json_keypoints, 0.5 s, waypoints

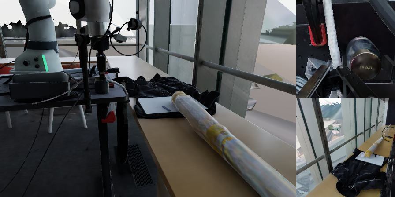R 250 -205 173, 0 0 -100, 1 -100 0, 57. Camera 243 -1041 357, 23 92 -32, 97 -24 1
{"arm": {"points": [250.3, -205.6, 292.9, 249.8, -166.4, 173.0, 250.9, -243.8, 172.7]}}

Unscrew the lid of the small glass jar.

{"arm": {"points": [250.2, -205.8, 293.8, 250.0, -188.3, 173.9, 250.4, -222.3, 173.7]}}
